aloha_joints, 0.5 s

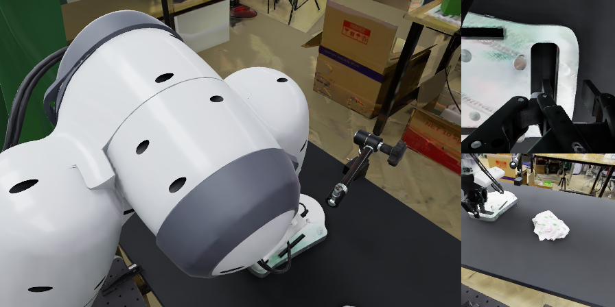R joints -32 27 38 -145 -49 159 -48, 412 114 29, 0 0 -100, -99 -14 0, 35. Camera 114 -258 817, 41 60 -68, 83 -56 0
[-0.562, 0.467, 0.671, -2.531, -0.853, 2.783, -0.840, 0.41]

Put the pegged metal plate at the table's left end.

[-0.518, 0.498, 0.622, -2.512, -0.909, 2.797, -0.795, 0.41]
